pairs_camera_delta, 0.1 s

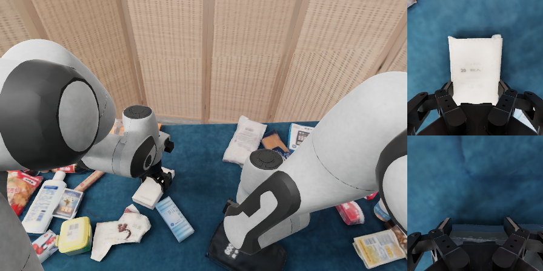R 125 275 791, -2 69 72, 88 36 -32, 85. L -167 166 887, -2 69 73, 91 31 -27, 69. Camera 784, 1 -68 -73

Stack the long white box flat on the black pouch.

R: position x=+12 y=-23 z=-17 rotation rx=+0.8 ry=+0.5 rz=-0.4 | L: position x=-4 y=-10 z=-5 rotation rx=-0.1 ry=+0.0 rz=+0.0 grip=-11
